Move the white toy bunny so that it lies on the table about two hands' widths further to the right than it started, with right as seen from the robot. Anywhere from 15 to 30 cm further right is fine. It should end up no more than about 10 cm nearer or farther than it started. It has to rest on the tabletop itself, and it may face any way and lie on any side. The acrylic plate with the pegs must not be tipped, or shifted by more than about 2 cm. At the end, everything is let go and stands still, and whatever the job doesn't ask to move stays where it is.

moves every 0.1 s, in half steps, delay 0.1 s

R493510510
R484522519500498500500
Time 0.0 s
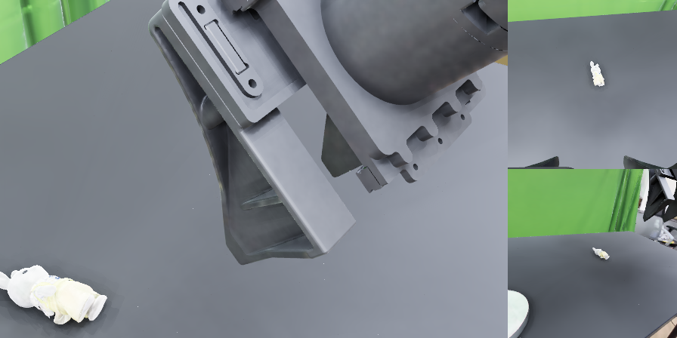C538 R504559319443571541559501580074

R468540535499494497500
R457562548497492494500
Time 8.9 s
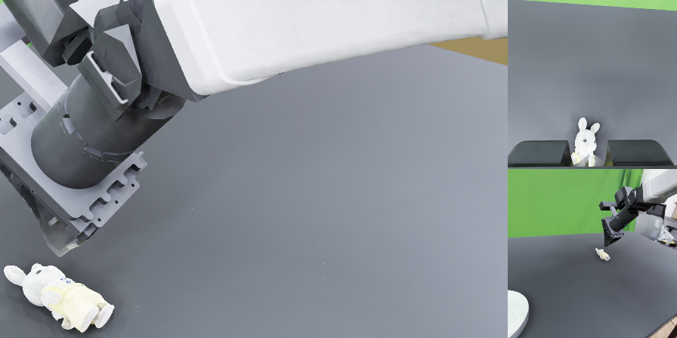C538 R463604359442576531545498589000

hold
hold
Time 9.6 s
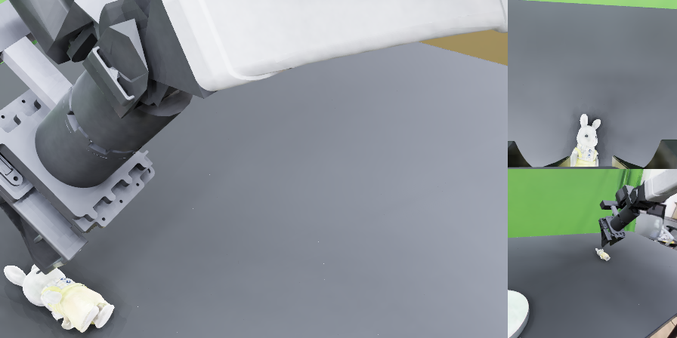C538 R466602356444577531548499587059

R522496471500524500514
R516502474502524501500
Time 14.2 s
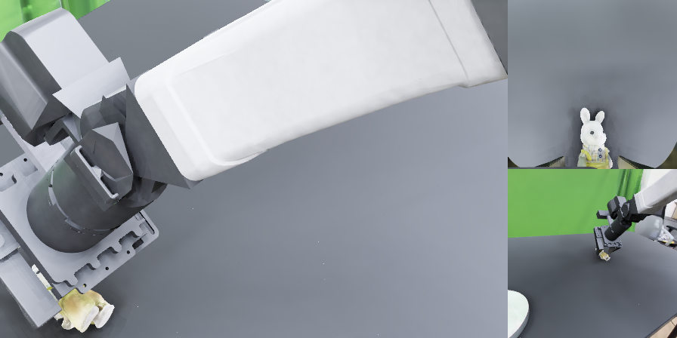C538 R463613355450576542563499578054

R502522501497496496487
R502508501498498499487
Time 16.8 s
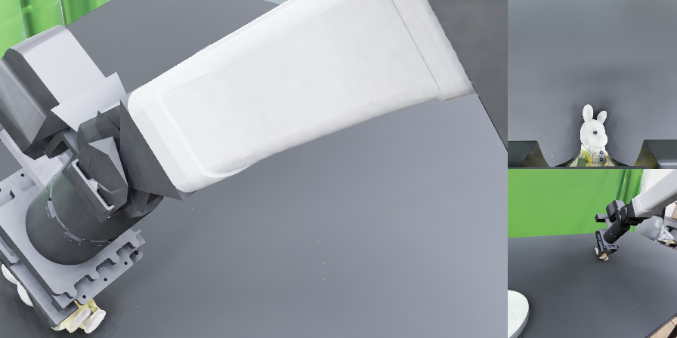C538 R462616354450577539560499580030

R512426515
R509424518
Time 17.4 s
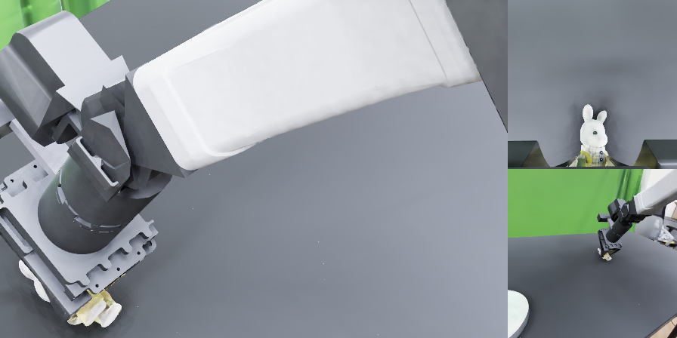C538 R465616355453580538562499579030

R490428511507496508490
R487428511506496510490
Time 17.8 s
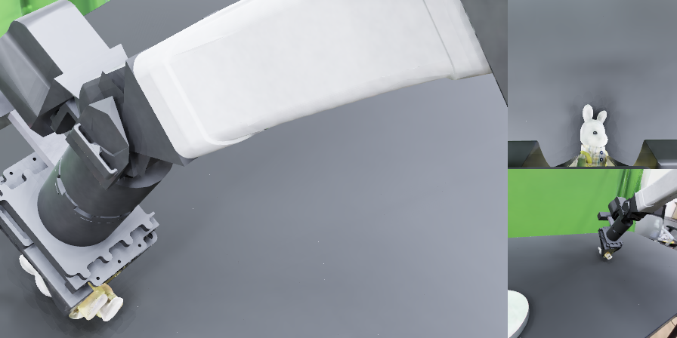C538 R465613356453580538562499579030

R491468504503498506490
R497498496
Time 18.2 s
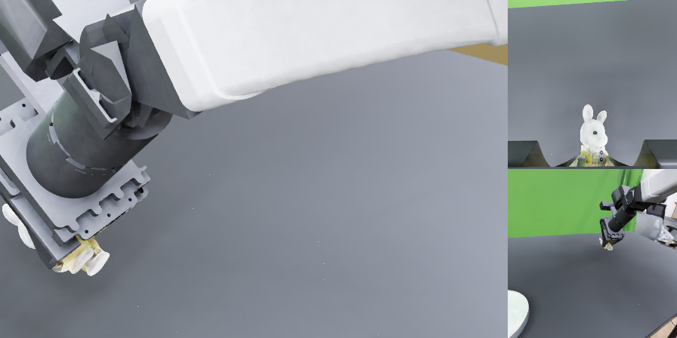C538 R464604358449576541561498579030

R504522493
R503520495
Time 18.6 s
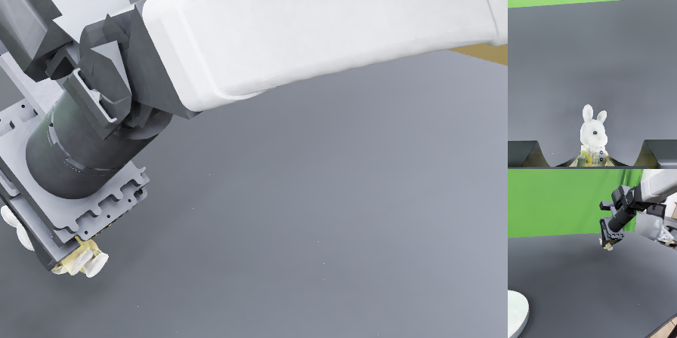C538 R463604358449576540561499579030

R505520496
R505518496
R504518497
R512514508
R519510519499502497490
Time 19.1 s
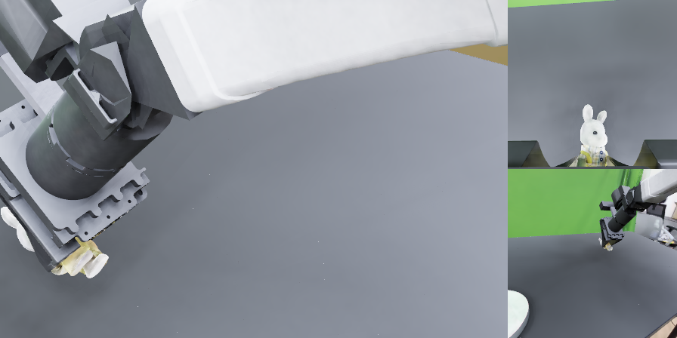C538 R464605357449576540561499579030

R536498543499506497490
R548490563500508500490
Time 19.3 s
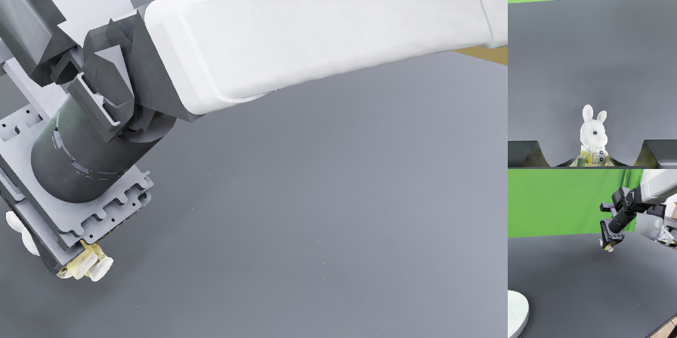C538 R465606359450577540561499579030

R546486564500506500490
R543480570502506501490
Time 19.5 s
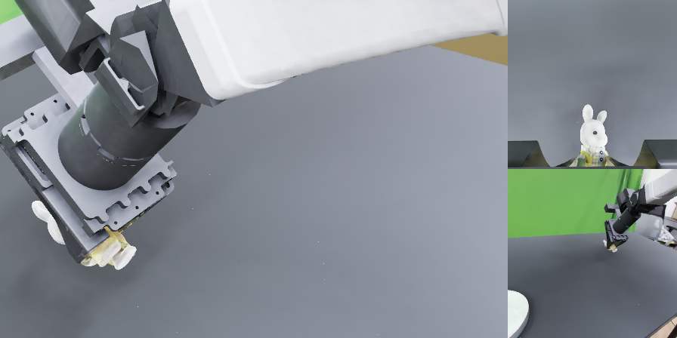C538 R471606365452578540564499577030

R537476571504504502490
R535474572503504504490
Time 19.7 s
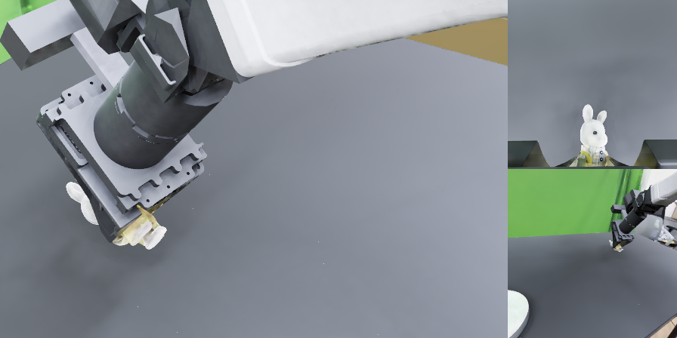C538 R475605370453578542566499575030

R540478575
R544482577502504501490
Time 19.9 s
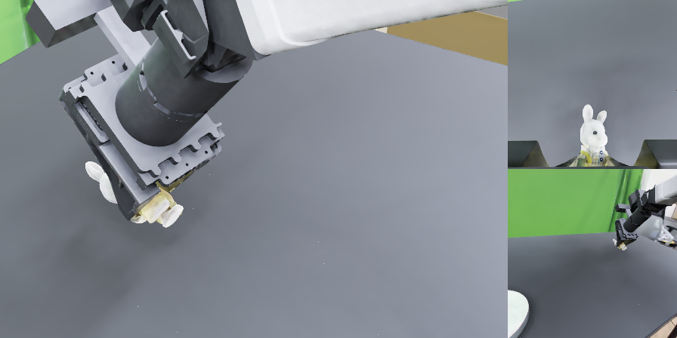C538 R478605374453578542567500574030

R544486575502504501490
R544492572502504501490
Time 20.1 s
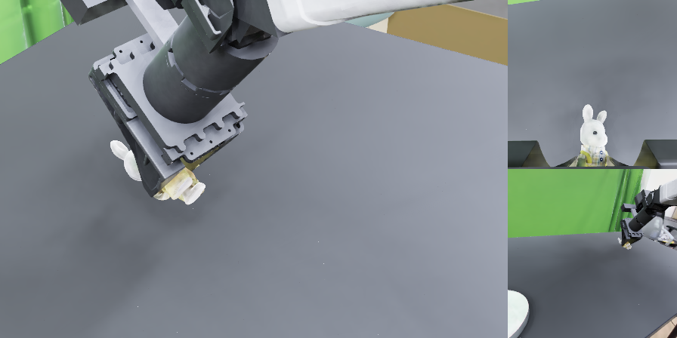C538 R482604381454578543568500573030

R543496570502504501490
R535498559
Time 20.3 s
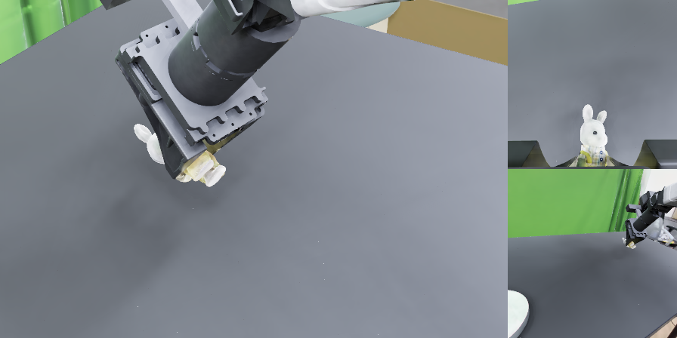C538 R486604387455578544570500571030

R531506557502502501490
R527512552
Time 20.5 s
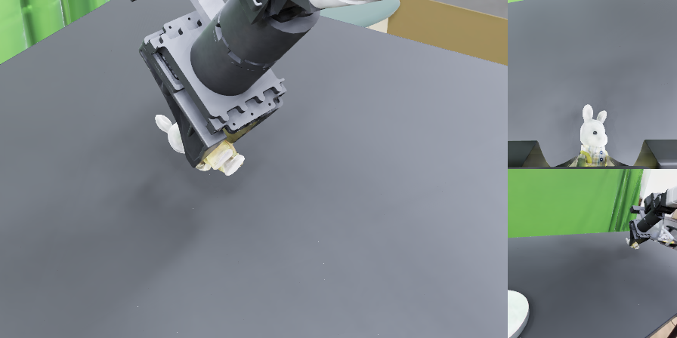C538 R490606392456578545571500570030

R519510541
R513516532
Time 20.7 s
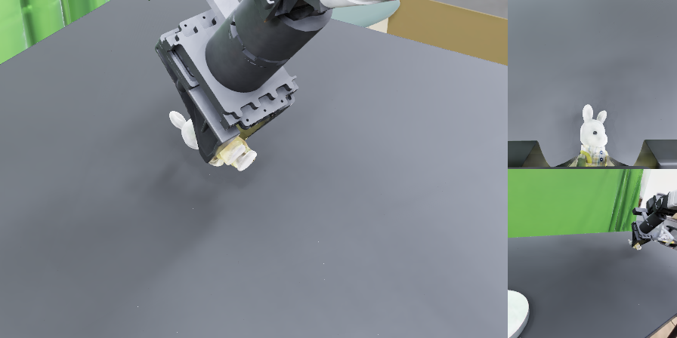C538 R493608396457578545572500570030

R507518522
R499516520
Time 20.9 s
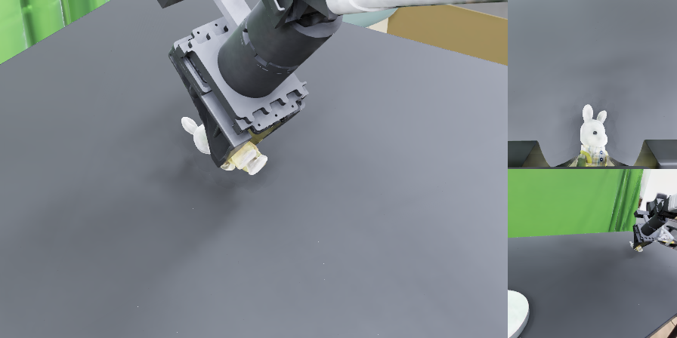C538 R495611397457579544572500570030

R494508520507500504490
R491504522509500505490
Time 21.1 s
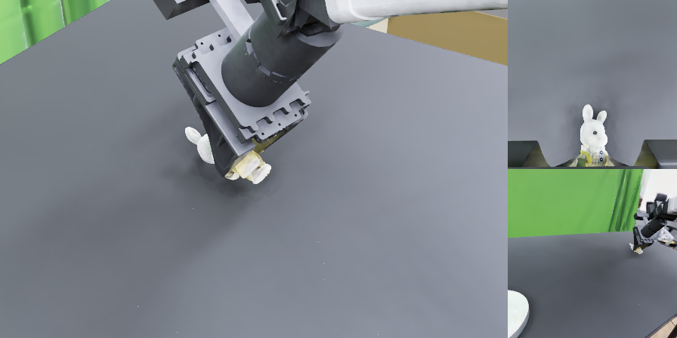C538 R495613396457580542571501570030

R492504523509500505490
R493508521509500505490
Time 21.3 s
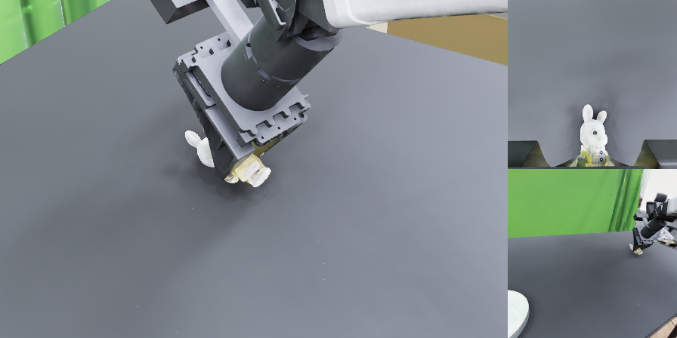C538 R495614397457579543571501570030

R494512520507500504490
R495508518507500504490
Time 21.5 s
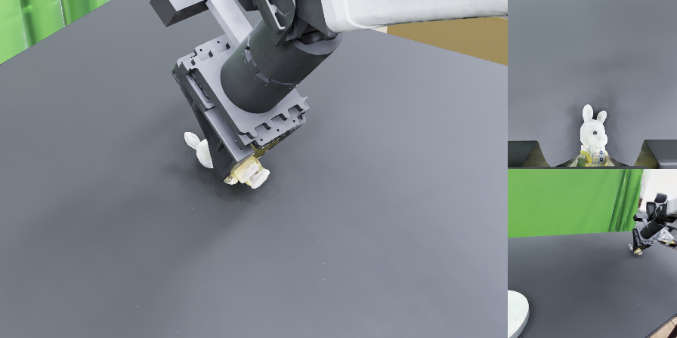C538 R495615397457579543571500570030

R496510516507500504490
R496512516507500504490
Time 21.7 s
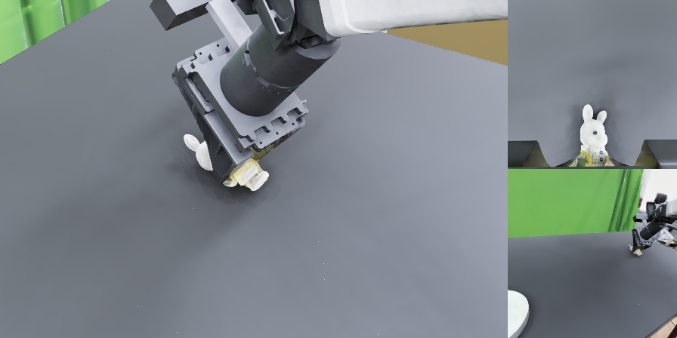C538 R495615397457579543571500570030

R497510514507502504490
R498510512505502503490
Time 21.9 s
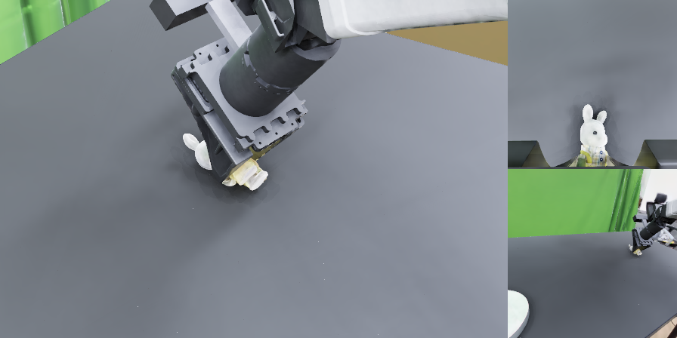C538 R494616398456578544571500570030

R499508511
R499506511
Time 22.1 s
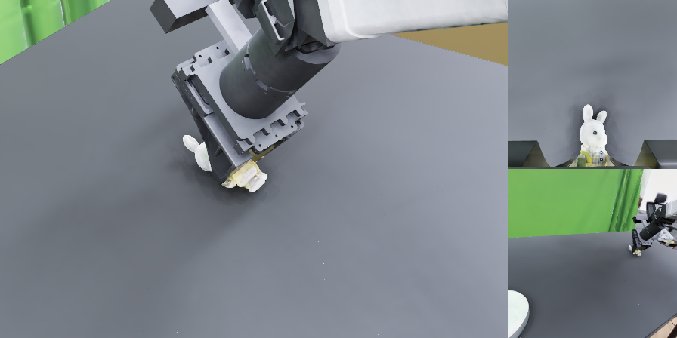C538 R494616398456579544571500570030

R499504511
R499504511
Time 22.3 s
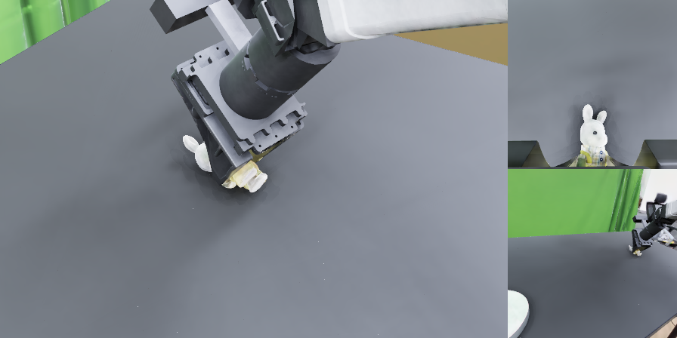C538 R494616398456578544571500570030

R500506509
R501506507
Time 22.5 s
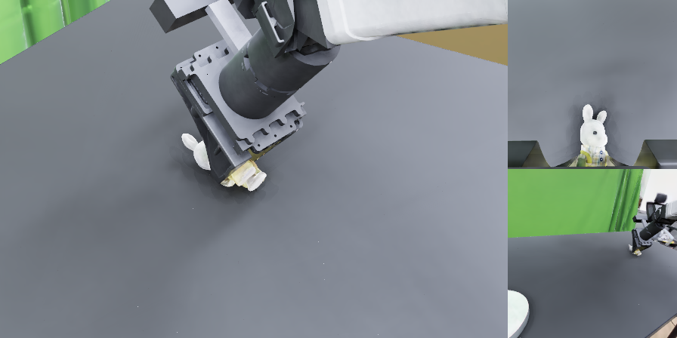C538 R494616399456577545571500570030

R503504504
hold
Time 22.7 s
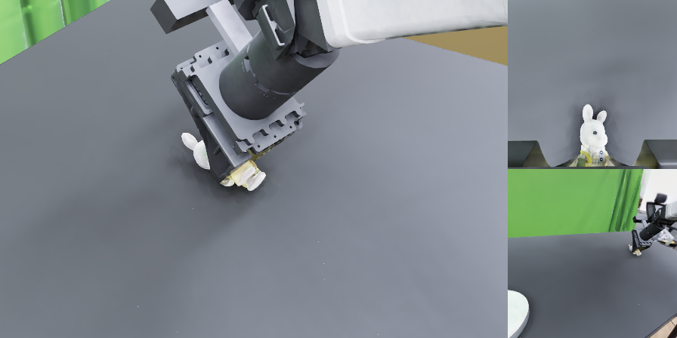C538 R494616399455577546571499570030

hold
hold
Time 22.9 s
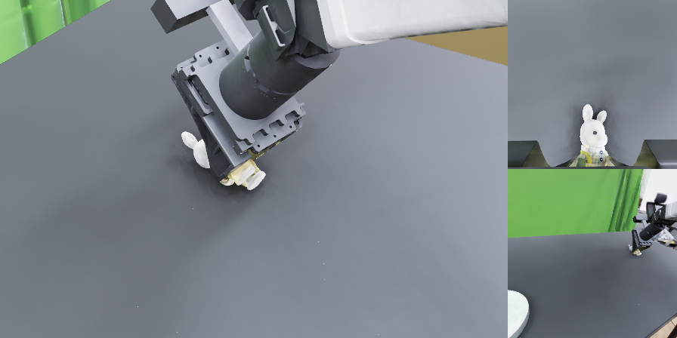C538 R494616399455577546571499570030

hold
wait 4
R503502499498500499540
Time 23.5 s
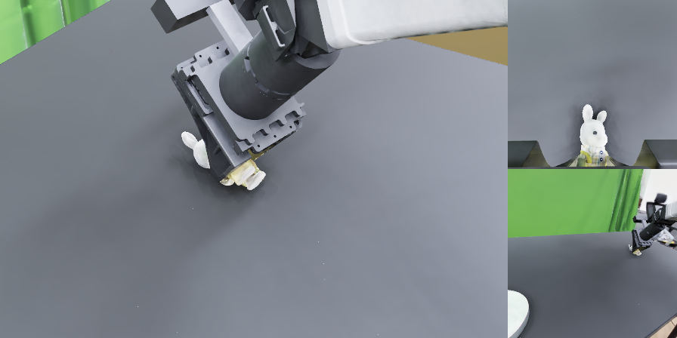C538 R494616399455577546571499570030

R503502499498500499540
R501502498498500499536
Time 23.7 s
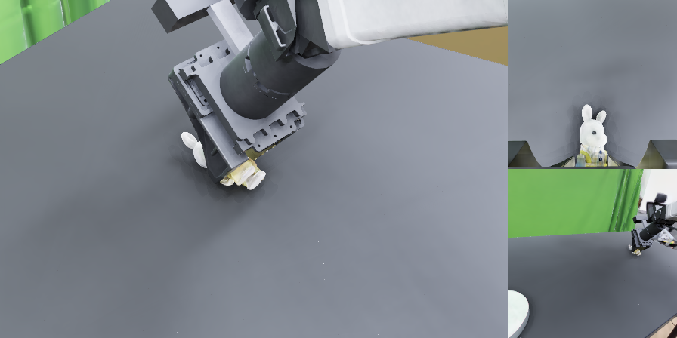C538 R494617400456577546571499570060

R499500497500500500514
R497496496
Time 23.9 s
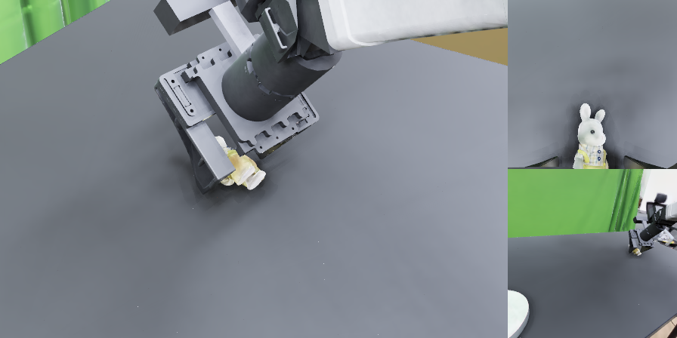C538 R494617399456577546572499570074

R497496496
R496492500
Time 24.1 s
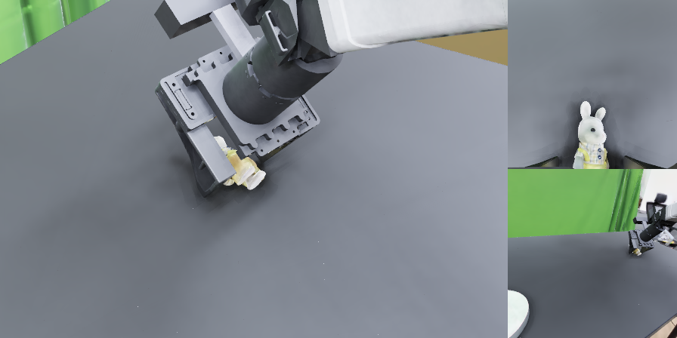C538 R495618399456577546572500570074

R504480493
R510468485
R527434465
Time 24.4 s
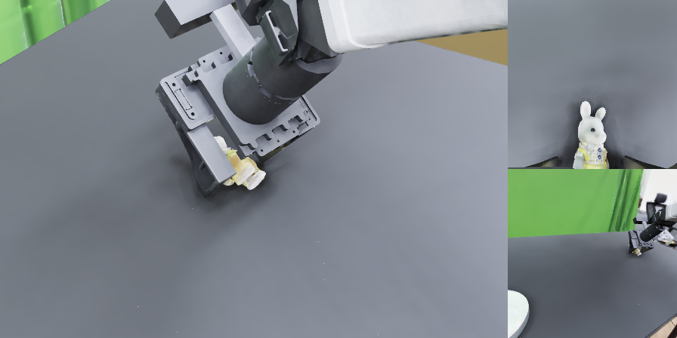C538 R495618399456577546572500570074

R544402446
R549368440
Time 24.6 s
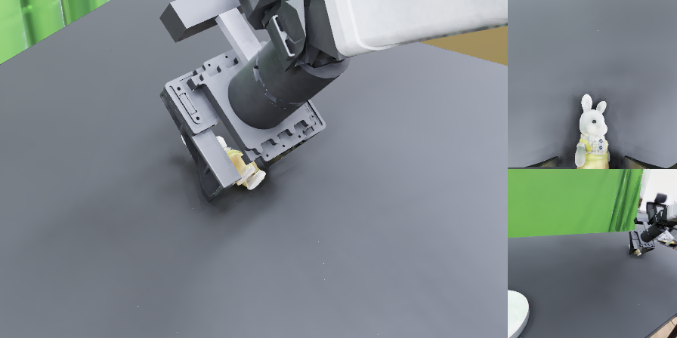C538 R498617394457579544572501569074

R545338449507498504500
R525360474511496506500
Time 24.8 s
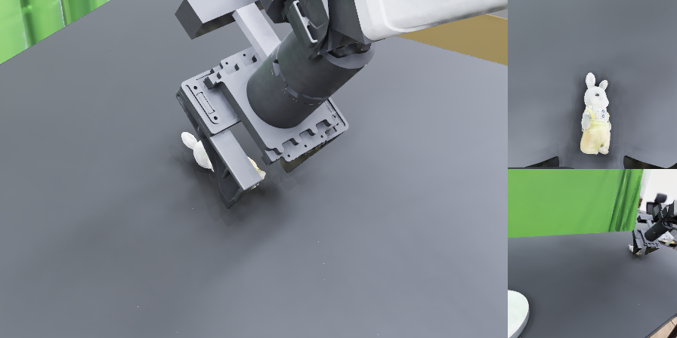C538 R502609389458580543573501569074

R515388481509496505500
R512422477504496502500
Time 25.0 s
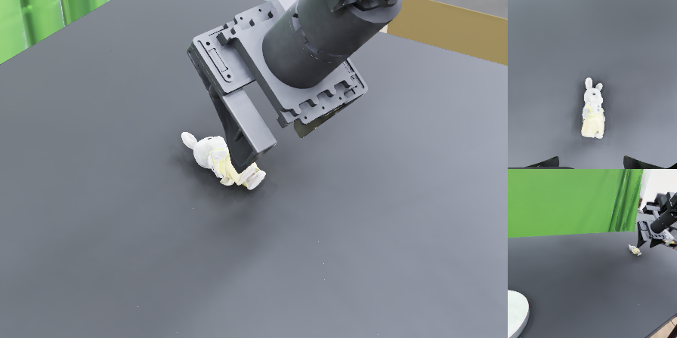C538 R503599389456577547573499568074

R511450474
R509456478
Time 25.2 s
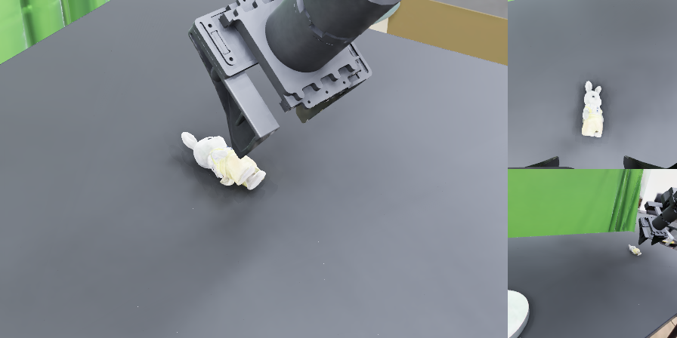C538 R504599388457578545573500568074

R505454487504496502500
R503450490505496503500
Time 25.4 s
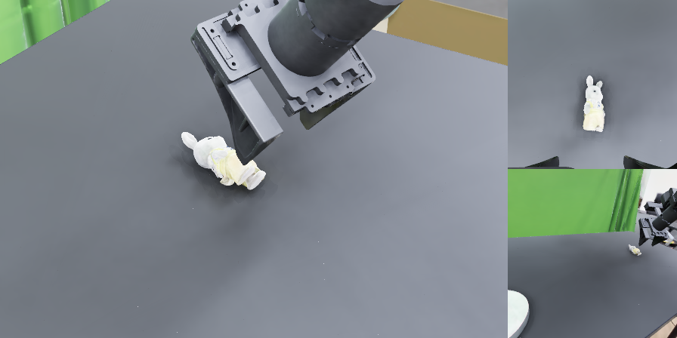C538 R505599387458579544573500568074

R501448494507496504500
R500448496507496504500
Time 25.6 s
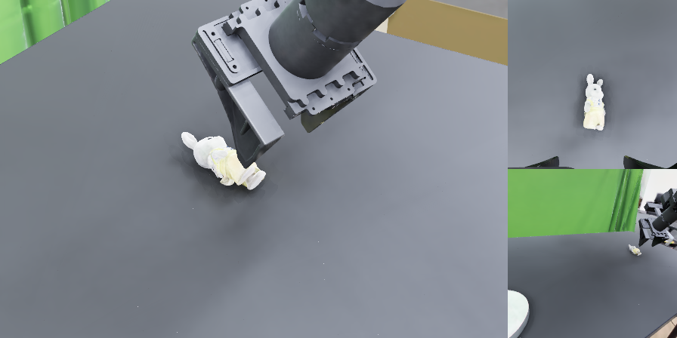C538 R505599386458580544573500569074

R499452497507496504500
R498466499505496503500
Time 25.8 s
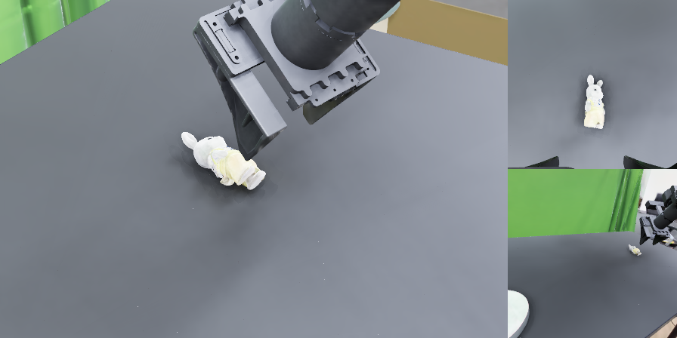C538 R505594386457578546572499569074

R498488499
R498504499
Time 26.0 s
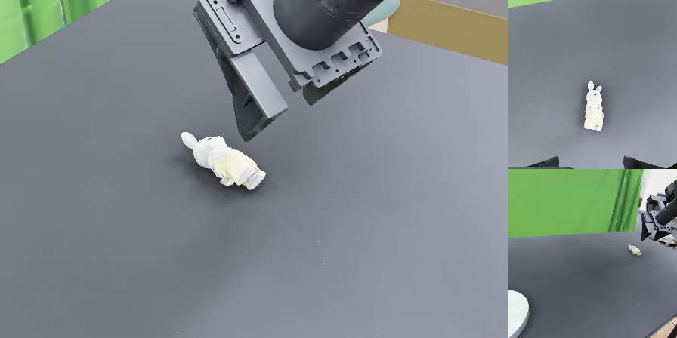C538 R505592386456577547572499570074

R498508499
R499508502
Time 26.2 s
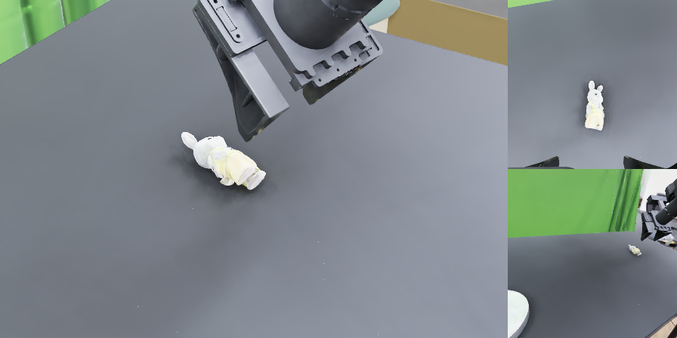C538 R505592386456577546571499570074

R498506504
R498506504
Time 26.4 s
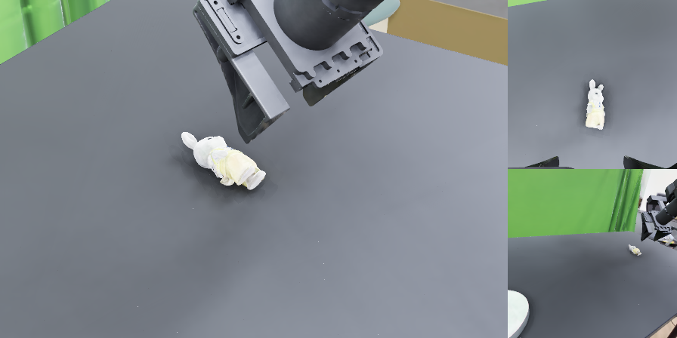C538 R505592386456577546571499570074

R498506504
R498506504
R498506504
R498504504
R498504504
R498504504
R498504504
R498504504
R498504504
R498502504
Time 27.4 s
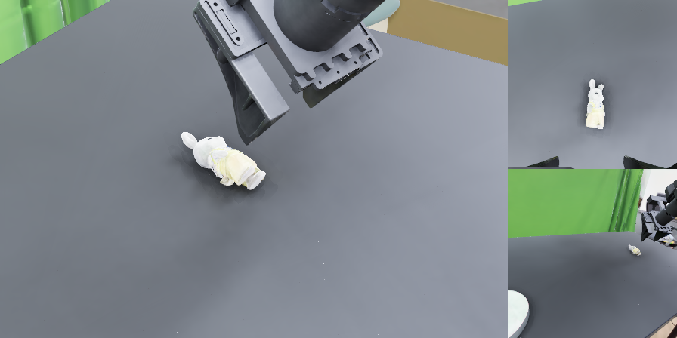C538 R505593385456578545571499570074

R498498504
R498496504
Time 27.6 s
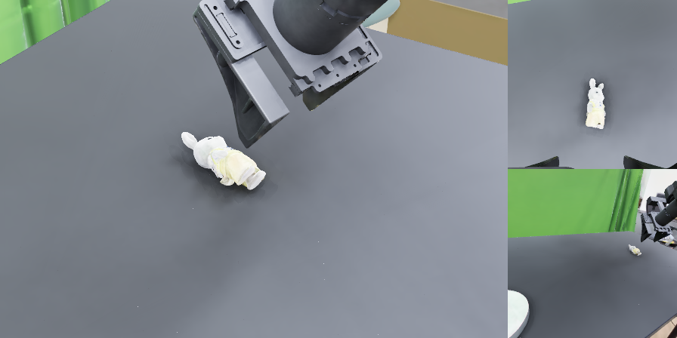C538 R505593386456578545571500570074

R498496504
hold
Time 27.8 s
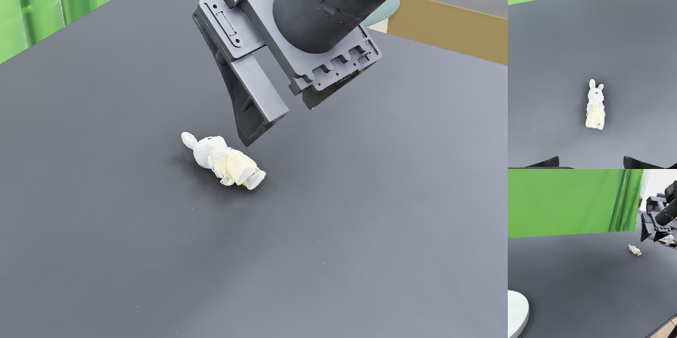C538 R505593386456578545571499570074

hold
hold
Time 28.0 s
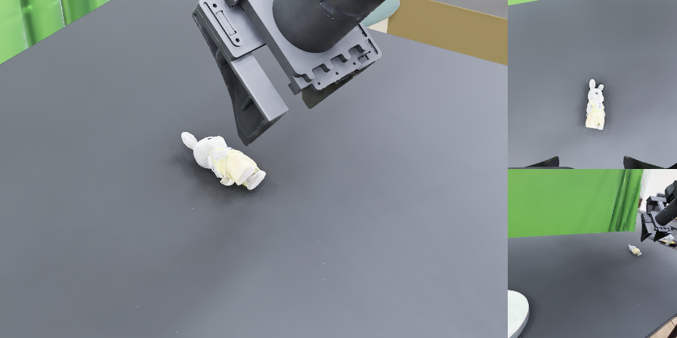C538 R505593386456578545571499570074

done
